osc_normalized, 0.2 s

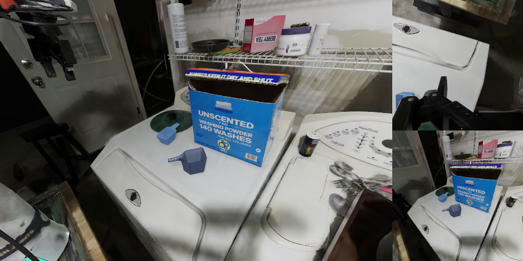R 269 141 324, -13 0 -99, -32 95 4, 88. Camera 199 -485 436, 58 59 -57, 67 -73 -7

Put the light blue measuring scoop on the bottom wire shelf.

[0.053, -0.046, -0.027, 0.015, -0.033, -0.011, -1.00]
